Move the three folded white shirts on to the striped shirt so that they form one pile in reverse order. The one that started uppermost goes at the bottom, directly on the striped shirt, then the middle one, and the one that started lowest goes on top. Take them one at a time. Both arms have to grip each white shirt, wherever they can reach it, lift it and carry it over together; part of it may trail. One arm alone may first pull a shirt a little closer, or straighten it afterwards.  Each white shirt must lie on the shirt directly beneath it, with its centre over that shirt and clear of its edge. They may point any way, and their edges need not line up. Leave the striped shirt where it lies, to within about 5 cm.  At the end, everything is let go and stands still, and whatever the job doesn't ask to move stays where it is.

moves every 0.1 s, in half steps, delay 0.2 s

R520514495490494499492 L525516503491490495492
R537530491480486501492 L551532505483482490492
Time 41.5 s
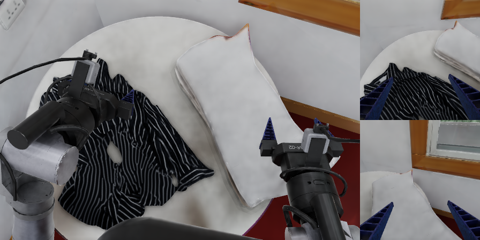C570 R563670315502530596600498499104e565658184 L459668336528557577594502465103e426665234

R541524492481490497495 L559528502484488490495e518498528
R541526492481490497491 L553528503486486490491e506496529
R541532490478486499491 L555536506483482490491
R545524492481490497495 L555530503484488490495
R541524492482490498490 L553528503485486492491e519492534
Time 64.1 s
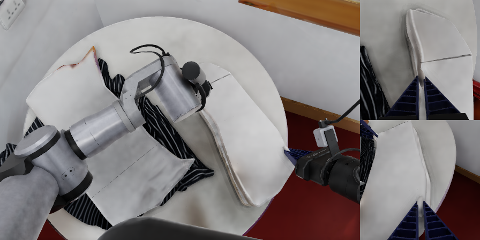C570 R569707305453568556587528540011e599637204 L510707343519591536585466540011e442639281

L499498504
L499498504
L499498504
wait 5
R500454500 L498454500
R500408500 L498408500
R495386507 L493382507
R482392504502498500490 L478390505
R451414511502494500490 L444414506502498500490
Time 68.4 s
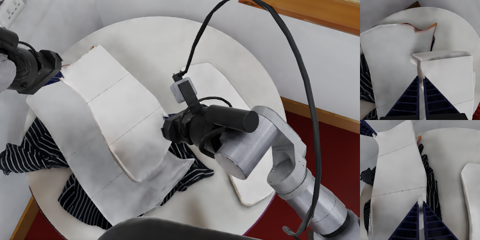C570 R488682320443568546578528556009e572646245 L422681347511591540577466554009e384625263

R439500512502496500491 L443504500500496498491
R423498513502494500491 L425508498
R453498511 L456506500
R456502500500496500491e481486521 L458512488500494500491
R446508491500494500491e479486521 L448514477
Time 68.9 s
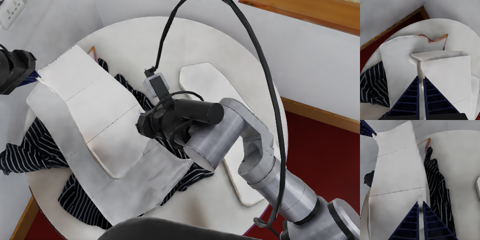C570 R473683323441568544576528558009e560646251 L405682347510591540575467557009e380623258

R440506488502492500491 L444516473500496500491
R484512472 L489520461
R522516453 L527524448
R539522444 L544526441e494524456
R537526448e551512463 L543532446e500530460
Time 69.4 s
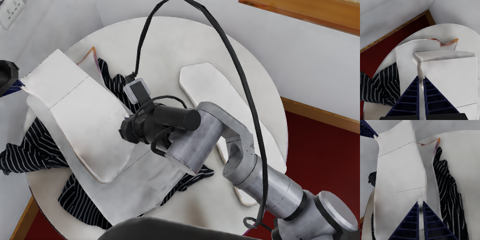C570 R466685319440568543574527561009e557645252 L397685341508591541572466560009e376622250

R538534450e551512459 L543538446
R532530457 L540534454
R527536462 L535544459
R526544466 L533556463
R519538473 L526548468
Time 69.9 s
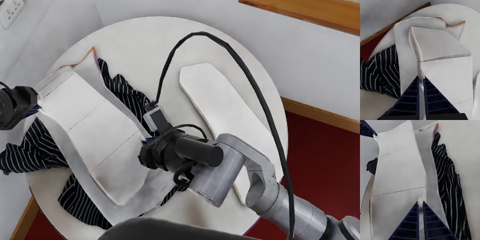C570 R475693307440568543574527561009e569650242 L406692329508591541573466560010e376628241

R514532482 L521544477
R510530486 L516546482
R510534486 L517548479
R505520493 L510532484
R505518493 L511526488
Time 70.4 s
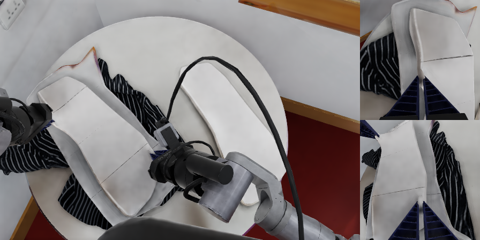C570 R479702301440567543574528561009e573652234 L411704324508591541573466559010e378633237

R505518493 L509526489
R507520493 L509526489
R507518493 L507522491
R507516495 L505518491
R507516495 L505516491
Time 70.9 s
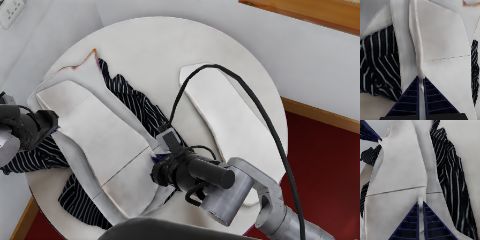C570 R480705300439567543574528561009e573653232 L413709322509591541573466560009e379636235

R507516493 L505516491
R509518493 L505516491
R509518493 L505516491
R507516493 L503512494e509512495
R507514493 L503508494e508510497
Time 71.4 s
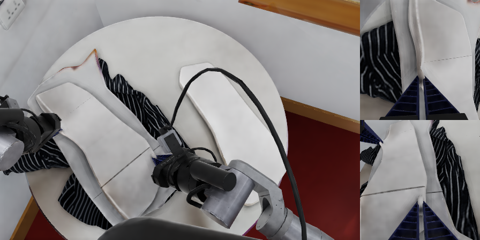C570 R480707300439566544574528561009e574653231 L413712321509591541573466560009e380638234

R507514493 L501506494
R507514493 L501506494
R507512493 L501504494
R507512493 L503504495
R507512493 L503504495
R507512493 L501504496
R505512493 L502502498
R505512493
R505512493
R505512493
R505512493
R505512493
R505512493
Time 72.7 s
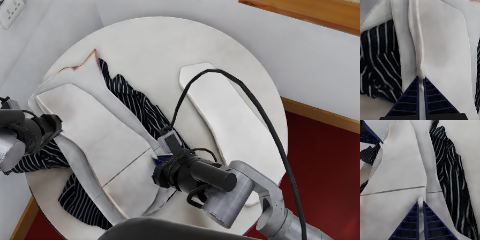C570 R481707300439566543574528561009e574653230 L413713321509591541573466560009e381639234

R505510493
R505510493
R505510493498500498517 L502500500500498500517
R505510493498500498517 L502500500500498500517
R503508495498500498513 L502498502500500500514
R494494503 L501496504
R494494503 L501496504
R496496501
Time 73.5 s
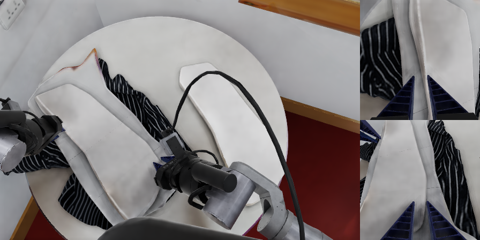C570 R482710298440568542575527561025e574653230 L413713320508591540573467560025e381639234

R496498501
R498460500 L500452502
R500422502 L502406502
R523422509504502499500 L526412511502504500500
R545450508 L550444511
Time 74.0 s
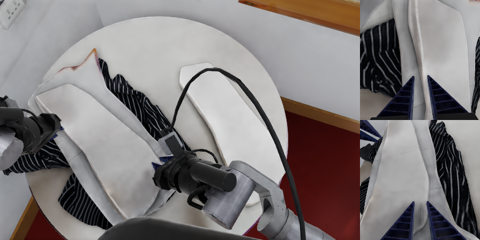C570 R481705298440568542574528560025e575653230 L414707320508591540572467561026e380637235

R555466505500506498500 L560458514500506500500
R559480506502508498505 L565474517502510500500
R563492505502506498505 L571492516502508500500
R569500505500506498500 L577500514500508500500e540532543
R545498506 L552498509500506500500e530524528
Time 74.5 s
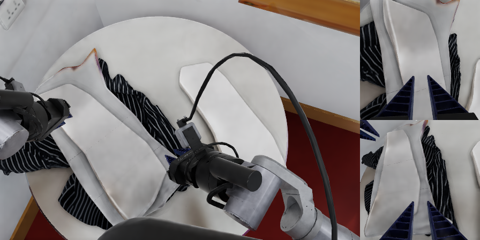C570 R493694299442568545577527558028e583647230 L426695324510591540575467557026e381635243

R545500502500504498500 L550498511500506498506
R557498502502506498500 L560502512498506500506
R572500506502508498500e531482463 L575502516500506500500
R545500502e517492475 L548502510
R545500504500506498500 L548502510498506498500
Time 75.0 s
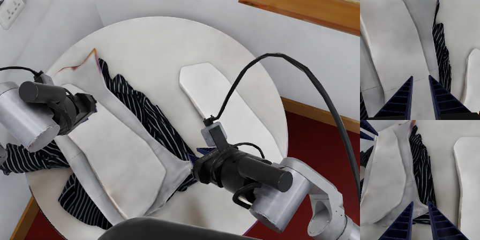C570 R507694300445569548580525555029e592642224 L441695327512591540578467553031e389641253

R557500504502506498500 L558502514498506500500
R569500505502508498500 L573500516500508500500
R547500504 L547502508
R545500504500504498506 L548502510500504500500
R557500504500506498506 L560504514498504500500
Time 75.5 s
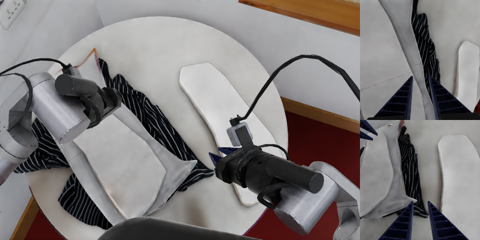C570 R520694301449569551583524551029e598638218 L456694330515591539580466549031e399644261

R572502506501508496500 L575502514498508500500
R547502504 L544502510
R549504501500504498500 L546502510500504500506
R559502504500506498500 L558506514500504500506
R574504506501508496500 L575504514500508500500
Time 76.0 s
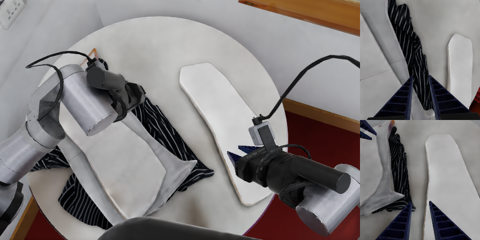C570 R532694302451569553585523548034e603632214 L469695333516591538582466546032e409645268

R547502504 L548504510
R547510502500504498500 L546508510
R557514502500504500500 L558514514498504500500
R573518504500506498500 L575516514498506498500
R549512503500506498500 L544512510
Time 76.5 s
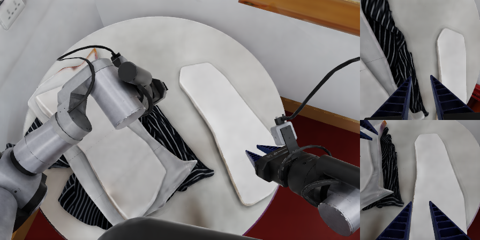C570 R543694303454569555587522545034e606626210 L482696336517591538584467543036e418645273

R545520504 L541522506
R551532503 L552532513500502502500
R563540501497504496500 L562534510
R544528498 L538524509
R534524499e495514493 L529524506
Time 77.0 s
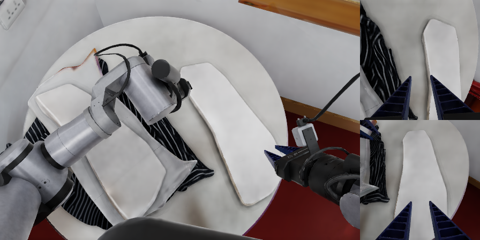C570 R558700304456569557588521543034e608623208 L498701340519591537585466541036e432644277

R530526500e493518493 L527526506
R528526500 L529524502
R524520501 L521520503
R520516499 L517516504
R516512500 L514512502
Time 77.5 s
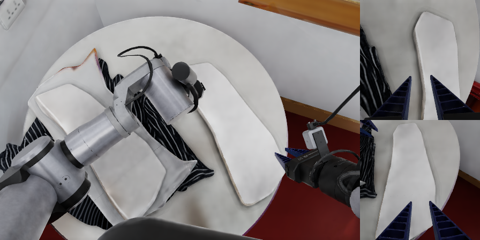C570 R566706304457570557588521542034e607625207 L506707342519591537585466541036e440643278

R512510500 L512510502e503488510
R510510501 L510510501e500488512
R510508501 L505510503
R510508501 L508510501
R512508500 L510508501
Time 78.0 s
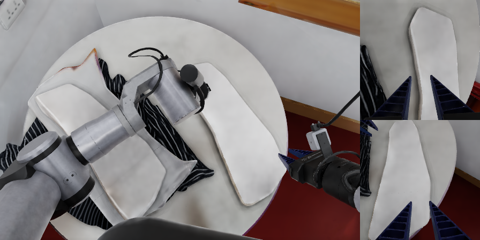C570 R569709304457570557589521541034e606627207 L509709342518591537585467540036e443641279

R508506499 L506506501
R504502499
Le495494505
Le495494505
hold
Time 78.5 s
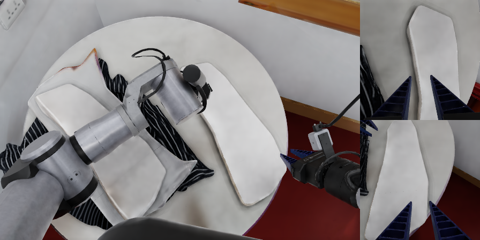C570 R570710304457570557589521541034e605628207 L510711343518591536585467541036e444641279

hold
hold
hold
R501530504502500502500 L498528500
R499560508504498501500 L494556503502498500500
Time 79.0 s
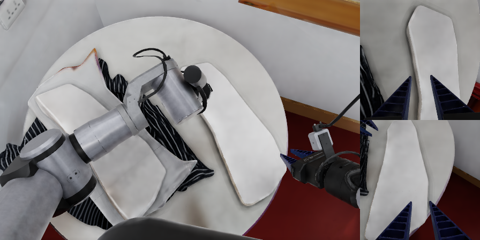C570 R570710304457570557589521541034e605628207 L510711343518591537585467540036e444640280

R501546504 L494544497
R502532502 L495536495
R501534506 L500536500
R500530502 L497534496
R500516500 L495520497
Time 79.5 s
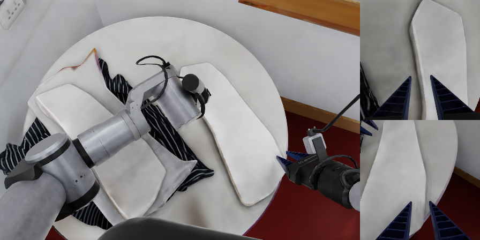C570 R570720305456569558588520543034e601635209 L510720343519591538585466541036e446642278

R500504502500500500465 L500508498500500500463e495492507
R500504500500498500465 L500504498500500500463e495492507
R504504497500498500479 L496500503500502502477
R505506495498500500489 L496502499500502500490
R503506495498500498489 L496502499500500500490
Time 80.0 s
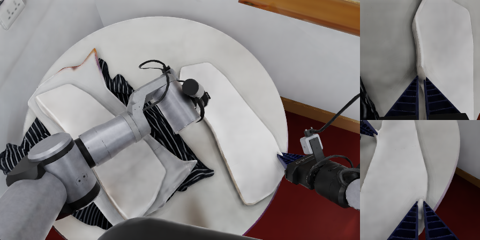C570 R570722306455568558588521543011e599638210 L510723343519591537585466541011e446642278

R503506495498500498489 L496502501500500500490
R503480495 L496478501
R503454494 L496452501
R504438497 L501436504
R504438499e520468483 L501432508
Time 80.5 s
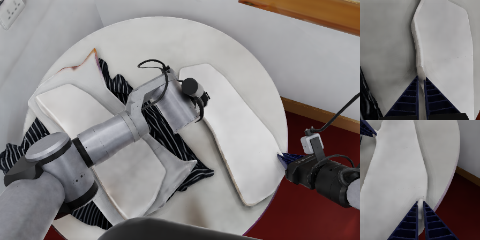C570 R569720306455569557588522542011e600636210 L510721342519591536585466541011e445641279

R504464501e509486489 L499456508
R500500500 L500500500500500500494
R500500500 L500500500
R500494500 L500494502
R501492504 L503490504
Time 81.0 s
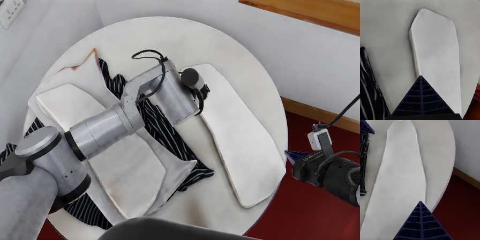C570 R570712305456569557588521543000e604631207 L508712343518591537585467541000e442639281

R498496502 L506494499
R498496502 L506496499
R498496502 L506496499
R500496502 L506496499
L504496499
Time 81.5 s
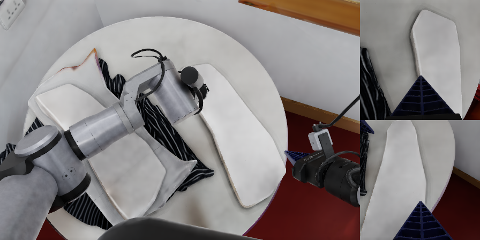C570 R571711305456569557588521543000e604631207 L508712343517591537585467541000e442639281

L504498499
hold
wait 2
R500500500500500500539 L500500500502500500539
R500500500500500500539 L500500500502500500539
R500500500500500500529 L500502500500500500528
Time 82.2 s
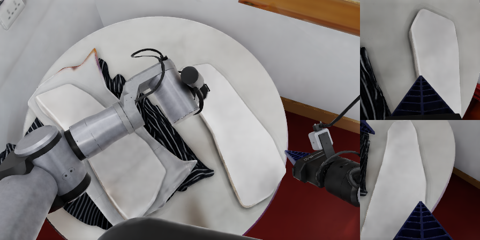C570 R570711305456569557588521543005e604631207 L508711343518591537585467541005e442639281

R500500500500500500509 L498502500500500500509
hold
hold
hold
R498518498 L504516497
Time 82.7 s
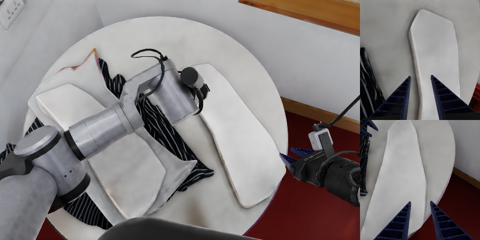C570 R570711305456569557588521543038e604631207 L508711343518591537585466541039e442639281

R495534497500502500500 L507530495
R491538495 L507536491500502500500
R493530493 L503528494
R497526494 L499524496
R497522496 L502520498
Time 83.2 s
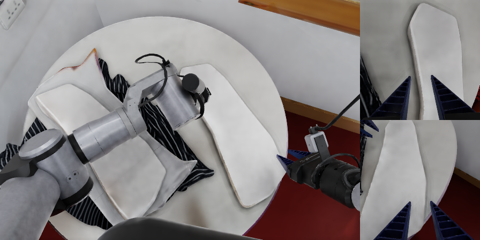C570 R570716305456569558588521542038e602634208 L510716343519591538585465540039e443641280

R498518498 L500518498
R498514498 L500514498
R498514500 L500514498e497494505
R496512501 L500512498e497494506
R496510501 L496508503
